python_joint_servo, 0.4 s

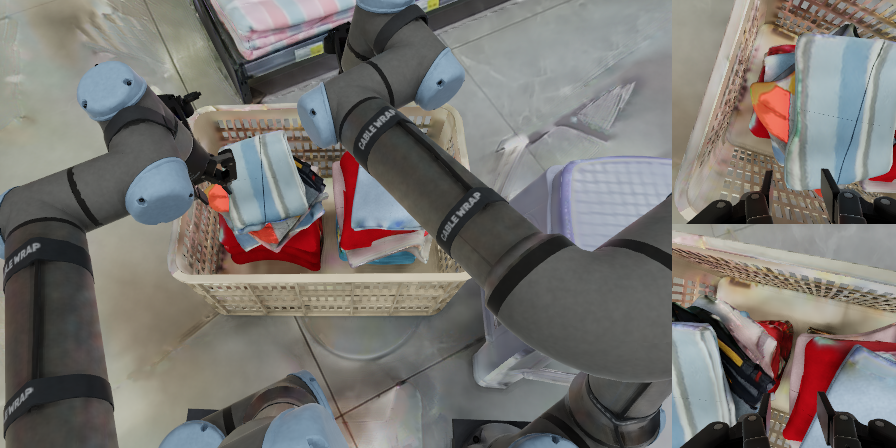R joints -55 -111 -84 -72 100 19, 580 51 403, -6 18 -98, 28 -94 -19, 42. L joints -62 -79 -116 -75 80 5, 434 275 413, 7 -16 -98, 38 -91 18, 42. Camera 56 42 1164, 40 2 -92, 3 -100 -1
right.servo_j([-0.960, -1.941, -1.466, -1.248, 1.751, 0.325])
right.gripper.move(0.042)
left.servo_j([-1.081, -1.385, -2.030, -1.314, 1.394, 0.082])
left.gripper.move(0.042)

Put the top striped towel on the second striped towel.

right.servo_j([-0.825, -2.037, -1.341, -1.278, 1.735, 0.342])
